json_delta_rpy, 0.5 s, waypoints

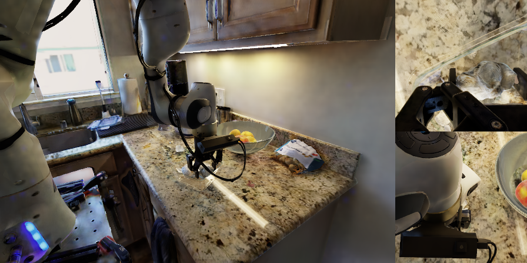R 492 29 29, 0 0 -100, -99 14 0, 70. Camera 123 -492 464, 51 77 -37, 82 -57 -5

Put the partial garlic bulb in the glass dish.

{"arm": {"rotation": {"roll": 0.1, "pitch": -0.1, "yaw": 0.3}, "grip": 0.93}}
